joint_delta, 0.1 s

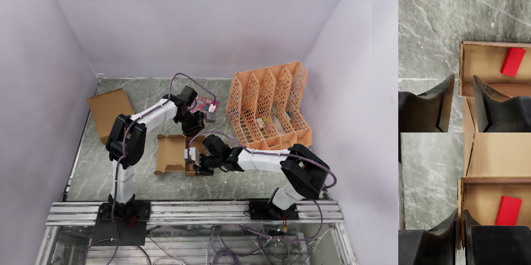R joints 53 90 42 -2 -27 -27, 159 16 44, -2 73 -69, 100 2 -1, 8. L joints -32 115 91 -47 28 50, 334 23 86, -1 -56 -83, -100 -3 4, 29. Camera -186 43 943, 52 -4 -85, -1 -100 4

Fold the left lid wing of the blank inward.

R500500500500500500492 L534445472489545535501
